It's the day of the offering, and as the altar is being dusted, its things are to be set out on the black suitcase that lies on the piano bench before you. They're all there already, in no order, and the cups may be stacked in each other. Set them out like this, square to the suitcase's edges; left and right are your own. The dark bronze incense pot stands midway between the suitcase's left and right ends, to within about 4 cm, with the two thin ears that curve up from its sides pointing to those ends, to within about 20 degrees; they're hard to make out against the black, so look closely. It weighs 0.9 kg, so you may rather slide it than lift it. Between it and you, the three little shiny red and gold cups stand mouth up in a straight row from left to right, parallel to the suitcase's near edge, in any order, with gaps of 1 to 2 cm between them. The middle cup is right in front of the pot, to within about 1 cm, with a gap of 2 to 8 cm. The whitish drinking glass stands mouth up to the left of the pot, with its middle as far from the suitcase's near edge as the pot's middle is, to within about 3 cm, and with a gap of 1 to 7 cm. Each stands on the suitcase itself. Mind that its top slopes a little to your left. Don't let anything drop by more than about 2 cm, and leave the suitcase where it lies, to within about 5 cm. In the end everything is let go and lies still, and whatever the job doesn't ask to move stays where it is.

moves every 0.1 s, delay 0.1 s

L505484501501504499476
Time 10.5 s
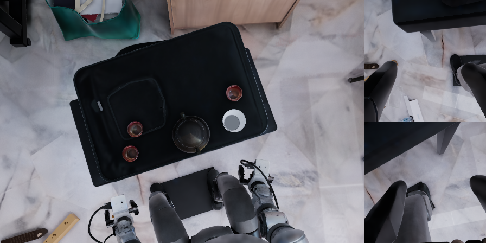C584 R563809242501589546599504491070e562724208 L446804210472589536594519527070e475720182

L511468503502509498476
L518446516505514497487
L520433528508517497500
L523432527507518497500
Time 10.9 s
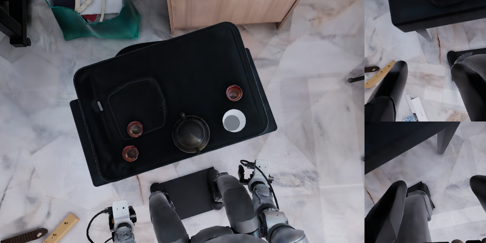C584 R563809242501589546599504491070e562724208 L449794209478589540597516517047e478719165

L526434525506518496500
L528438527505518496500
L530441527505517496500
L532446530504517495500
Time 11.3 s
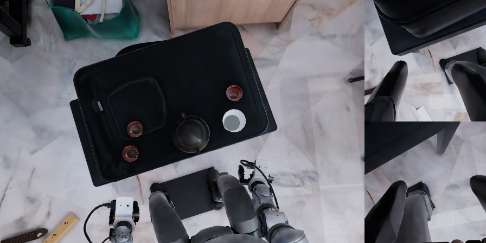C584 R563809242501589546599504491070e562724208 L457772218491587549599512497047e475714157

L532450533503517495500
L533455536502517495500
L534460536501517496500
L531470532500515496500
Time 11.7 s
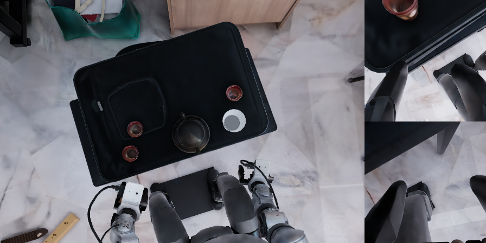C584 R563809242501589546599504491070e562724208 L468755232507584554597508476047e468714164

L526479527499513496500
L523484525499511496500
L513491516498507498500
L513491517499507498500
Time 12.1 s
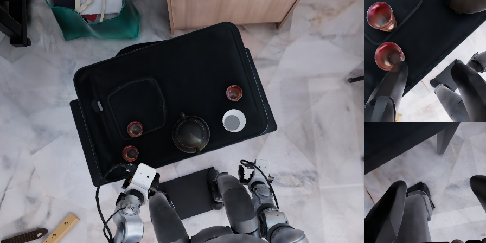C584 R563809242501589546599504491070e562724208 L477746244519582553591505460047e463714179

L516489523499508498500
L519484531501510498500
L514491520500507498500
L513492520499507497500
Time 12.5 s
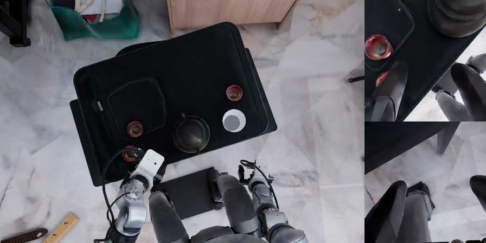C584 R563809242501589546599504491070e562724208 L483742252526582551587503450047e462712190

L516487526501509497500
L520482534502511497500
L514489522501507497500
L514488523500507497500
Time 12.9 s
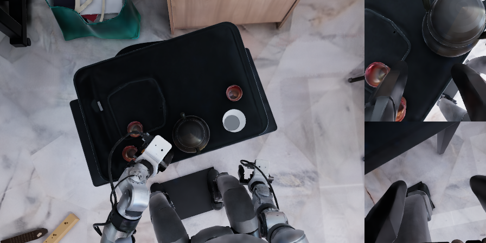C584 R563809242501589546599504491070e562724208 L489738261534581547580501441047e462708200

L515486526501508497500
L517483530502509497500
L514487524501507497500
L511488520501506498500
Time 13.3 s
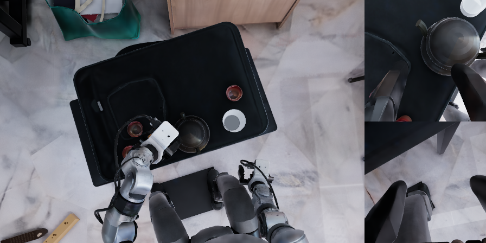C584 R563809242501589546599504491070e562724208 L494735269541581543574499433047e464704208

L509488518501505498500
L508489515502504498500
L507489514502503498500
L505489512502502498500
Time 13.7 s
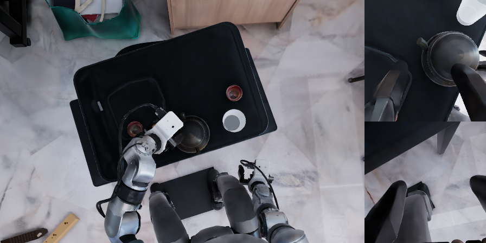C584 R563809242501589546599504491070e562724208 L497734273544580540570497429047e466700213

L504488511503502499500
L504489510503502499500
L504488510503502499500
L504488510503502499500
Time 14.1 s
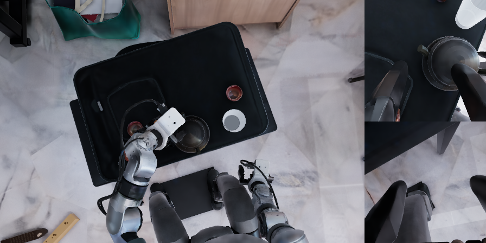C584 R563809242501589546599504491070e562724208 L498733275546580538568496427047e467699215

L504489510503501499500
L503490508503501499500
L502490507
L501489506503500499500
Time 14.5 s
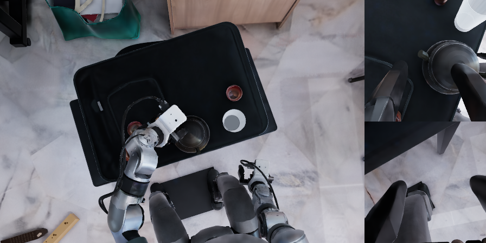C584 R563809242501589546599504491070e562724208 L499733276547580537567495426047e468698216

L501489506503500499500
L501489506503500499500
L501489506503500499500
L501492505
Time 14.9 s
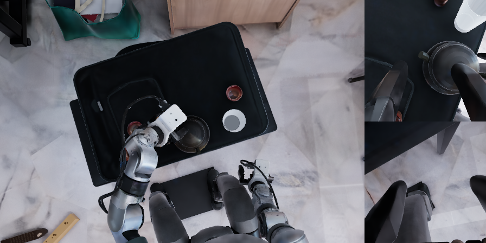C584 R563809242501589546599504491070e562724208 L499732277547579538567496425047e468697216

L500495503
L500497502
L500498501
hold
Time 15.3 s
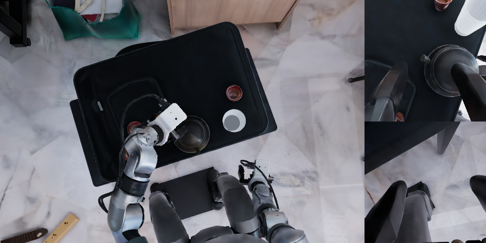C584 R563809242501589546599504491070e562724208 L500730278548578539567496425047e469697217

hold
hold
L503510504500500501478
L506519507500500501478
L505518507500500501488
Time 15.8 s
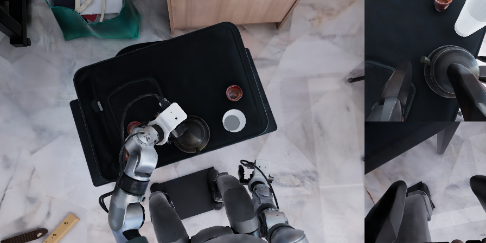C584 R563809242501589546599504491069e562724208 L501731279549578539566496425032e469697217

L503518506
L503518505
L504519505
L503516505
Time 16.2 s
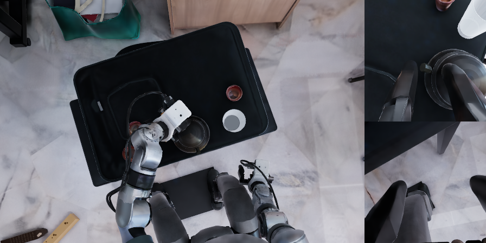C584 R563809242501589546599504491069e562724208 L503737281549578539566496425025e473698218

L502513504
L502510503
L501509502
L502508502
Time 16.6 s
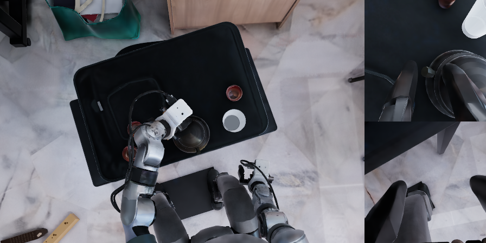C584 R563809242501589546599504491069e562724208 L504741282549578539567496426025e476699219

L502507502
L502507501
L502507501
L501505500
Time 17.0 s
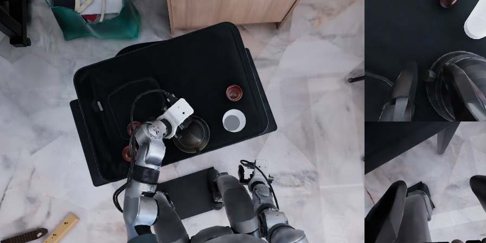C584 R563809242501589546599504491069e562724208 L504742283548578540567496426025e477699220

L501504499
L500503499
L500503499
L500503498
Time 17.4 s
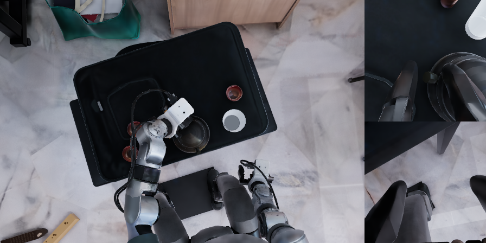C584 R563809242501589546599504491069e562724208 L504743284548578540567496426025e478698220

L501503498
L501503498
L500503499
L500503499
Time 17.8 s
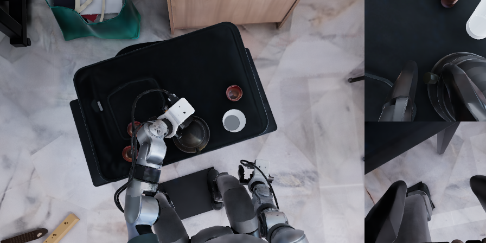C584 R563809242501589546599504491069e562724208 L504743284548578540567498426025e478698220

L500502498
L500502498
L500501498
L499502499
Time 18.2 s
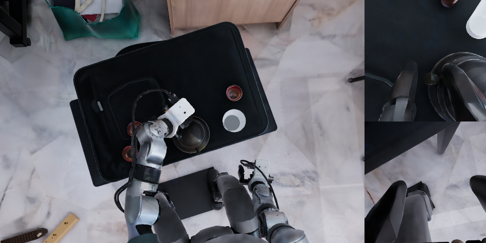C584 R563809242501589546599504491069e562724208 L505743284547578540567498425025e478698220

hold
hold
L500501499499500500475
L500501499499500500475
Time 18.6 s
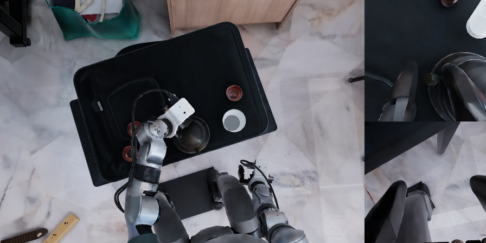C584 R563809242501589546599504491069e562724208 L504744283548579539567497425021e478698220

L500499501501500500485
L500499501501500500485
L500499501501500500485
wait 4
L498499501500497499490
L495499502500493499490
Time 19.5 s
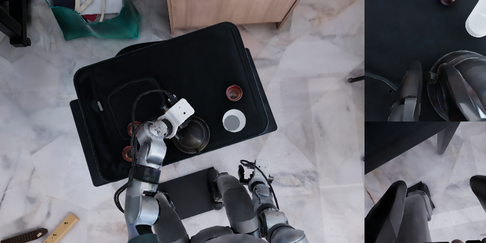C584 R563809242501589546599504491069e562724208 L504744283548579539567497425016e478699220

L491500504499489499490
L487500505499487500490
L484500506499484500490
L482500505500482500490
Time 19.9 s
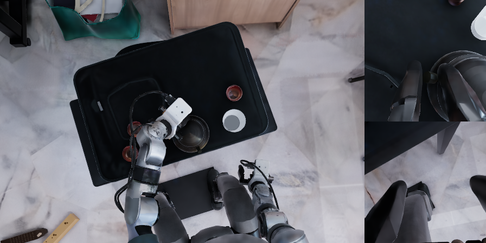C584 R563809242501589546599504491069e562724208 L502744284544579543574495432016e477700219

L480501505499480500490
L479501505499479500490
L478501504499478500490
L478501503499478500490
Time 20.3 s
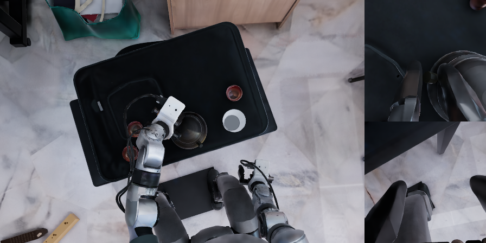C584 R563809242501589546599504491069e562724208 L497744285535579551586494450016e477702218

L477501502498477501490
L477501502498476501490
L477502501498475500490
L477501500498475500490
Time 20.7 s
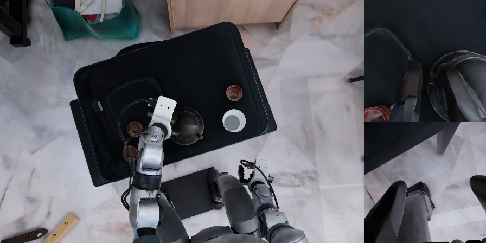C584 R563809242501589546599504491069e562724208 L492744286521580557596493473016e479704217

L477501499498475500490
L478502498498476501490
L479502498498476501490
L480502497498476501490
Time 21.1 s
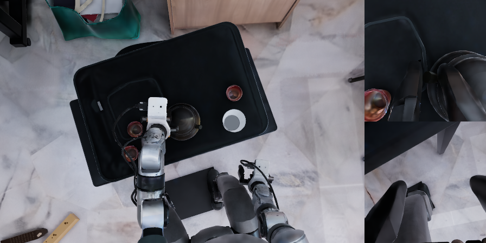C584 R563809242501589546599504491069e562724208 L487745286506581559600492501016e484706217

L481502497498476501490
L481502496498477502490
L481502496498478502490
L482501496498480502490
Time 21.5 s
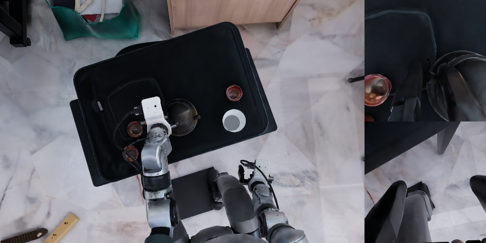C584 R563809242501589546599504491069e562724208 L483745285492582557596490527016e489706217

L486501497498486503490
L488501497498487503490
L489501497498486503490
L490501497498489503490
